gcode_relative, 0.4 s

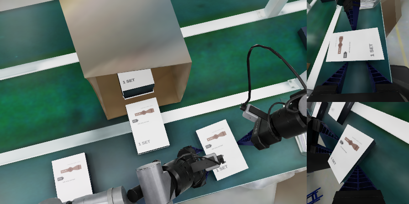R 261 -335 40, 0 63 -77, 66 -58 -47, 0. L 235 -207 37, 17 -69 -71, -98 -11 -13, 59. Camera 183 -20 984, 29 -8 -95, -25 -97 0

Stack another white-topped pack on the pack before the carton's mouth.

T1 G91 G1 X-0.4 Y0.4 Z10.5
T2 G91 G1 X-0.1 Y0.4 Z10.6 A0.2 B0.1 C0.0 S60.0
